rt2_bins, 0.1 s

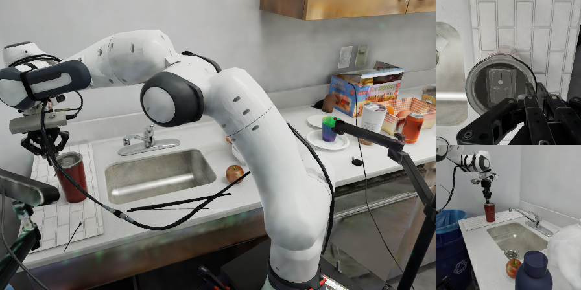R 640 376 157, 0 1 -100, 22 98 1, 9. Camera -328 443 675, 71 -50 -49, -58 -82 -1

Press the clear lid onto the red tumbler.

0 127 128 129 129 128 128 254
